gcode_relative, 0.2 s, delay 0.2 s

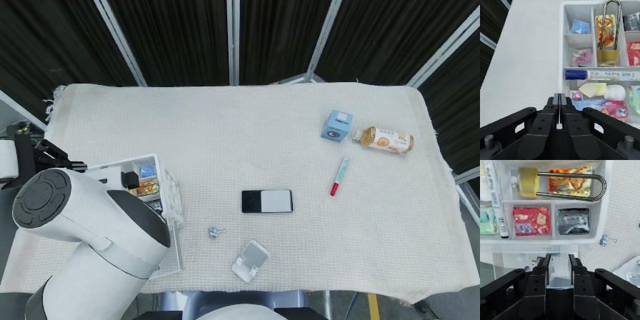R 319 177 235, 1 0 -100, 21 -98 0, 22. L 457 336 263, 32 -43 -85, -95 -21 -25, 1. Camera 243 -39 851, 36 -1 -93, -2 -100 1

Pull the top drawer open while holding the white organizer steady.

T1 G91 G1 X-0.2 Y0.1 Z-9.9
T2 G91 G1 X0.0 Y0.0 Z0.0 A0.0 B0.0 C0.0 S0.0
